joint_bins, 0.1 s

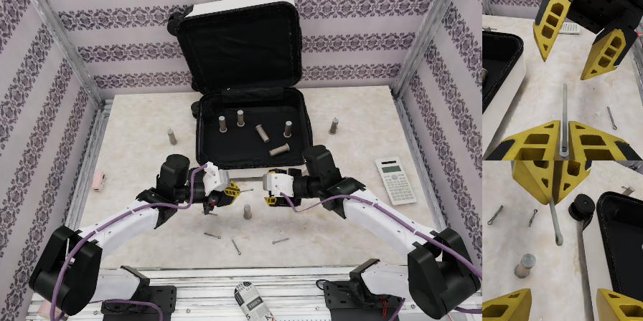R joints 28 70 41 -12 -35 -55, 250 -62 164, 28 79 -54, 91 -4 40, 44. L joints -27 75 36 10 47 22, 238 27 172, 15 -92 -35, -99 -16 1, 3. Camera -174 -15 977, 54 3 -84, -2 -100 -4

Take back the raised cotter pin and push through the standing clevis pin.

123 140 138 115 114 122 122 128 128 128 128 128 128 0
